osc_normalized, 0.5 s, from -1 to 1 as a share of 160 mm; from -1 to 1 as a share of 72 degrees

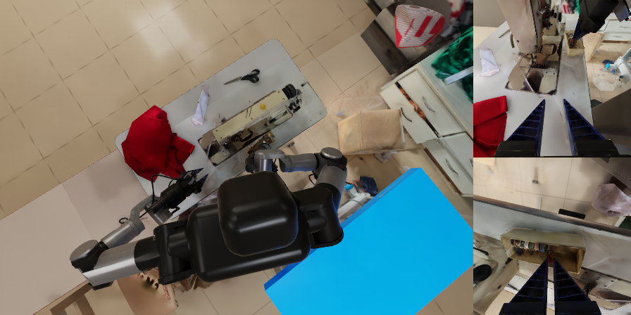R 275 -144 53, 30 -15 -94, -48 83 -28, 11. L 217 139 95, 42 -73 -53, -86 -50 0, 35. Camera 145 2 1131, 10 -3 -99, -22 -98 1

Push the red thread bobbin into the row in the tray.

[0.017, -0.036, -0.087, -0.004, 0.000, 0.000, 0.86, 0.000, 0.000, 0.000, 0.000, 0.000, 0.000, 0.33]
